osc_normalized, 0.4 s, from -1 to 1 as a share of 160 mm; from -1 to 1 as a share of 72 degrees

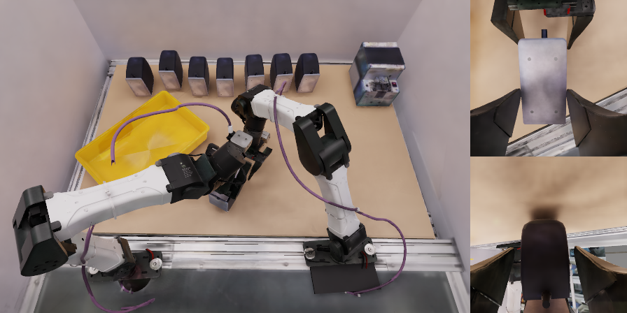R 254 -32 60, -41 24 -88, -53 -85 2, 80. L 191 7 150, 54 -33 -77, -55 -84 -3, 60. Camera -117 -5 842, 47 -2 -88, -6 -100 -1

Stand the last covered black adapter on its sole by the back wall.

[0.003, -0.001, 0.004, 0.000, 0.000, 0.000, -0.78, 0.002, 0.000, 0.003, 0.000, 0.000, 0.000, 0.09]
